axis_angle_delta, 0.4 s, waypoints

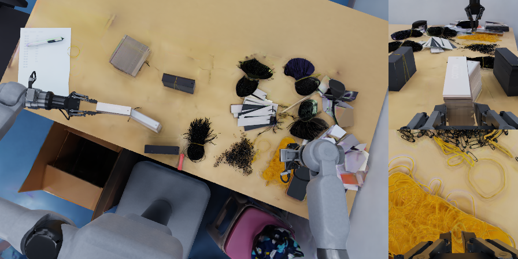R 472 -396 38, -2 3 -100, 93 37 0, 11. L 388 322 97, 24 -93 -28, -97 -25 0, 31. Camera 337 -68 1137, 10 3 -99, 36 -93 0

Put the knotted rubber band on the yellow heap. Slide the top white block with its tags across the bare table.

right position: -0.2 -0.2 -1.3; rotation: 0.50 -0.85 -0.18 0.3; gripper: 1.0
left position: -2.4 8.2 -3.6; rotation: -0.02 -0.01 1.00 16.9; gripper: 0.0
